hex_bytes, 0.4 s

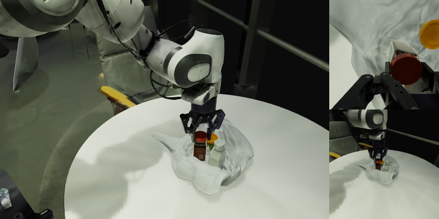R 117 548 699, 1 100 0, 98 -1 22, 45. Camera 648, 0 53 85, 100 0 0

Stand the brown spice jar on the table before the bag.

8068047FC8117FF806F2A
